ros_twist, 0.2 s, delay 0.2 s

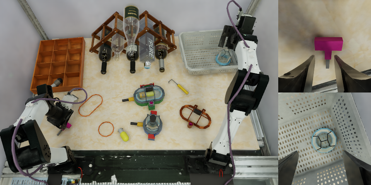R 561 -465 157, 73 -20 -66, -27 -96 0, 78. L 190 377 29, 15 -7 -99, -52 -85 -1, 34. Camera -153 -37 957, 48 4 -87, 0 -100 -4

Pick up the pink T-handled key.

right_twist: {linear: {x: 0.000, y: -0.002, z: -0.001}, angular: {x: 0.00, y: 0.00, z: 0.00}}
right_gripper: {position: 0.078}
left_twist: {linear: {x: 0.002, y: 0.000, z: 0.000}, angular: {x: 0.00, y: 0.00, z: 0.00}}
left_gripper: {position: 0.034}
